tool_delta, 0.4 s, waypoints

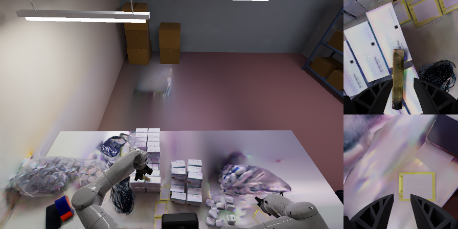R 632 1199 322, 20 96 18, 67 0 -74, 25. L -168 1098 492, 2 100 -1, -39 0 -92, 41. Camera 1320, 2 71 71, 100 -3 0

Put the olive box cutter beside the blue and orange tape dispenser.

R500500500500500500499 L504493500500498506501
